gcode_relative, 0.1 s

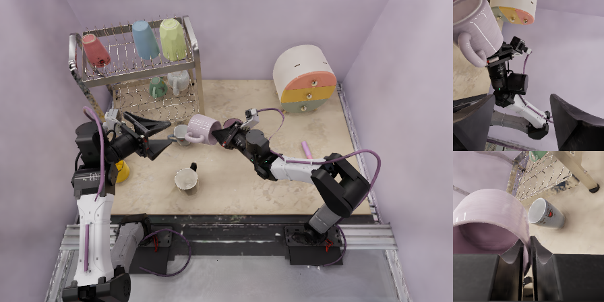R 336 44 187, 76 63 -11, 33 -54 -77, 7. L 225 185 355, 74 -63 -24, 20 -13 97, 68. Camera -169 15 954, 49 -1 -87, 0 -100 1

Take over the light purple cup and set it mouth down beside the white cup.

T1 G91 G1 X0.7 Y0.0 Z4.6 A0.8 B-0.5 C-0.3 S0.0
T2 G91 G1 X0.5 Y0.0 Z-0.1 A0.2 B-0.1 C0.0 S68.4
